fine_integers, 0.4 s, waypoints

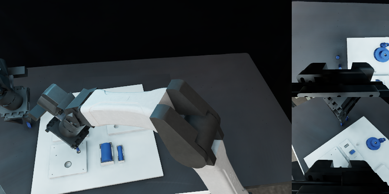R 278 156 57, 29 42 -86, 81 -59 -1, 10. L 398 327 45, 40 2 -91, 2 -100 -1, 24. Camera -115 0 707, 64 -10 -76, -15 -99 0
27778,15646,5750,-24999,-12717,-6805,971,39813,32736,4530,-30562,-286,-6456,2376

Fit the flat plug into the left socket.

27749,15448,3750,-25327,-12734,-6316,0,40634,32817,3530,-30574,218,-6980,2276
